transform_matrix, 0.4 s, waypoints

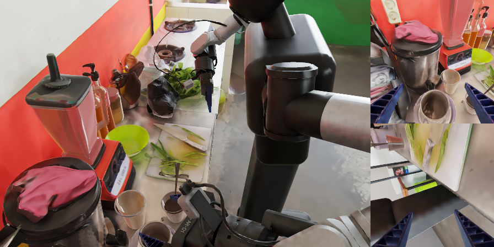R 191 -257 93, -15 85 -51, 2 -51 -86, 68. L 246 409 303, 88 -39 -28, -41 -91 -1, 103. Camera 138 718 823, 12 -75 -64, -99 -16 -1
right matrix: 0.989 0.018 -0.150 0.191 0.138 -0.511 0.849 -0.257 -0.061 -0.860 -0.507 0.093; gripper: 0.068
left matrix: 0.248 -0.407 0.879 0.246 -0.120 -0.913 -0.389 0.409 0.961 -0.009 -0.276 0.303; gripper: 0.103

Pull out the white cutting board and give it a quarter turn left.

right matrix: 0.988 0.020 -0.155 0.189 0.143 -0.516 0.845 -0.259 -0.063 -0.856 -0.512 0.096; gripper: 0.070
